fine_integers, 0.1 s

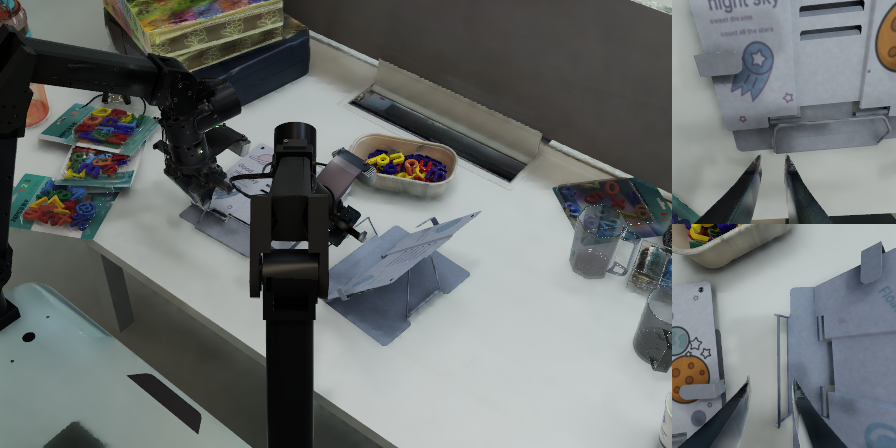R 430 -31 68, 55 -4 -83, -10 -100 -2, 35. L 351 193 51, 9 -2 -100, -7 -100 1, 20. Camera -370 -648 1054, 57 44 -70, 62 -79 1
42981,-3138,6828,29898,-1540,9051,3463,35107,19309,5068,31229,-1148,1417,2002

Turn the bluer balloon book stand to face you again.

42874,-3593,6760,29752,-1500,8832,3588,35085,19299,5061,31231,-1164,1414,2000
